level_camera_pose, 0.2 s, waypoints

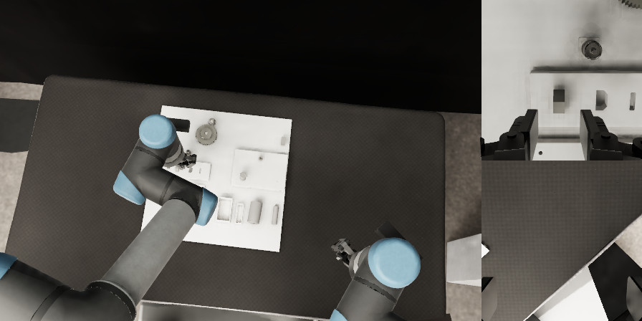R 237 1065 45, 1 100 -2, 65 -2 -76, 85. L -184 1311 344, 0 100 0, 99 0 -12, 29. Camera 1381, 0 97 26, 100 0 0
R559766261501600498565498424085 L454828336500600500599500488029

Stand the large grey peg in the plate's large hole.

L454827337501600500599499488029
